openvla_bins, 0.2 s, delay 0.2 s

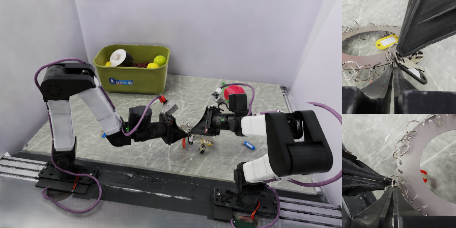R 85 59 879, -76 -1 65, 62 25 74, 1. L 49 72 881, 90 -13 41, 43 43 -79, 3. Camera 705, 0 -78 -62

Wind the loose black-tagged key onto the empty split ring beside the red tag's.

128 128 128 128 128 128 0 128 128 128 128 128 128 2
